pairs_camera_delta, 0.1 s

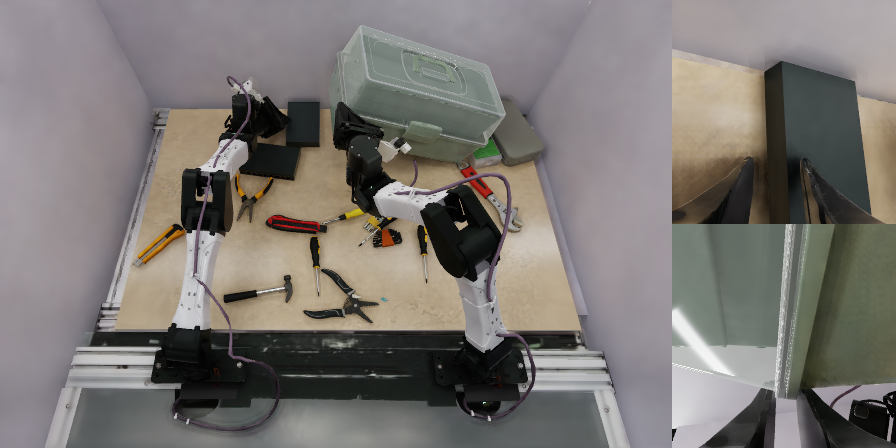R 17 -267 971, -1 -89 45, -31 43 85, 14. L -162 -309 1241, 35 -54 76, 80 -25 -55, 36. Camera 975, 1 -48 -88

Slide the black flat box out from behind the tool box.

R: position x=+2 y=-1 z=-1 rotation rx=+0.0 ry=+0.1 rz=-0.1 grip=-14 | L: position x=-36 y=+21 z=+27 rotation rx=-4.8 ry=-2.3 rz=-0.3 grip=-2
